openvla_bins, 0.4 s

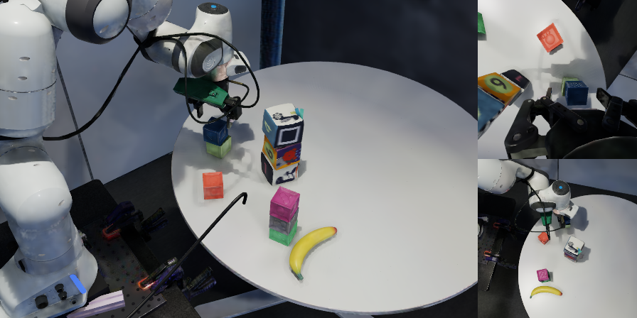R -66 -102 1375, -2 70 72, -89 -34 30, 88. Camera 1064, 0 -70 -71

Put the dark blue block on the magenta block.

126 121 148 128 128 128 255
